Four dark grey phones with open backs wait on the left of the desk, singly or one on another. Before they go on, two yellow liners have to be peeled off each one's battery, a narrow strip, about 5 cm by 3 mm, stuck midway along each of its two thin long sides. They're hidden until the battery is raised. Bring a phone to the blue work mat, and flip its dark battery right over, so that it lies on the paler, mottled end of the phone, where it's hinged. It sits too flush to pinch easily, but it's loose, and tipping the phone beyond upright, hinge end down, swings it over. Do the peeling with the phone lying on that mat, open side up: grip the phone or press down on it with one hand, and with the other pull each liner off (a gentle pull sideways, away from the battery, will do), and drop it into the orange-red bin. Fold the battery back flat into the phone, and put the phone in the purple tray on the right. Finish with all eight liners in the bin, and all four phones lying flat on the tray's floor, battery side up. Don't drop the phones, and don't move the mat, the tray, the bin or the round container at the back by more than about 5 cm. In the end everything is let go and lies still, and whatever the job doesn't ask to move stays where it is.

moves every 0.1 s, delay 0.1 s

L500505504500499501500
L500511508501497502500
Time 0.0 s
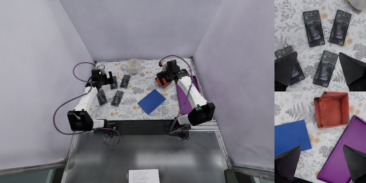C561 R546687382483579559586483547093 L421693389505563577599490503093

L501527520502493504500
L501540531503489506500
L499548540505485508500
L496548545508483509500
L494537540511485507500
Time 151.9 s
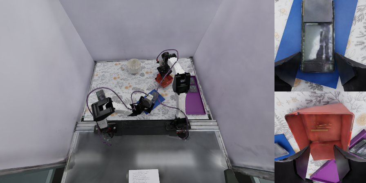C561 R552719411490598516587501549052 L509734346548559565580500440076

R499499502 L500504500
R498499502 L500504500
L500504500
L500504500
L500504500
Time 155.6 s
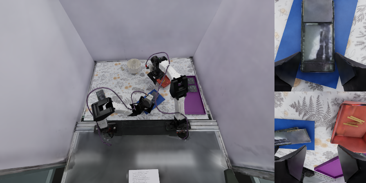C561 R529713391488599508572502570069 L509734346548559565580500440076

R454535471503489497500 L501504500
R460534478504492498500 L501504500
R474530490505496500500 L500504500
R484528496505500500500 L501504500
R494525500505502500500 L501504500
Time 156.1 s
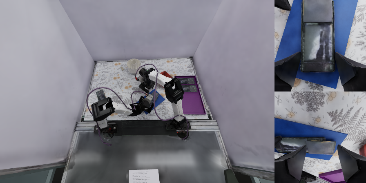C561 R513728377491599504559502581069 L509734346548559565580500440076

R499521502504502500500 L501504500
R502515502504502500500 L501504500
R502508502504501500500 L501504500
R501503503503501500500 L501504500
R501498504503501500500 L501504500
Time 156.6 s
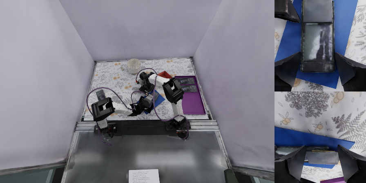C561 R514736375491599505560501580069 L509734346548559565580500440076

R500495504503501500500 L501504500
R501495503 L501504500
R501496502 L501504500
R502496502 L501504500
R501496502 L501504500
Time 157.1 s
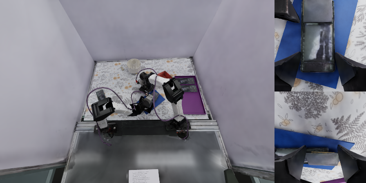C561 R514736376490599506560501580069 L509734346548559565580500440076

R501497501 L501504500
R501498501 L501504500
L501504500
L501504500
L501504500
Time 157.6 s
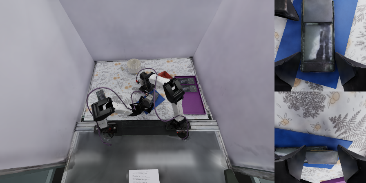C561 R514735376491599508561499579069 L509734346548559565580500440076

L501504500
L501504500
L501504500
R500500499 L501504500
R501500499 L501504500
R503500497 L501504500
R505501495 L501504500
R506501494 L501504500
R506501496 L501504500
R503501499 L501504500
R502501500 L501504500
L501504500
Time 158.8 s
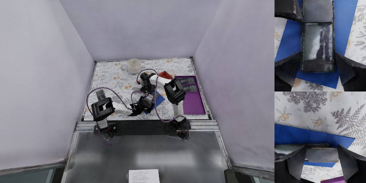C561 R515735374491599508561499579069 L509734346548559565580500440076

L501504500
L501504500
L501504500
L501504500
L501504500
L501504500
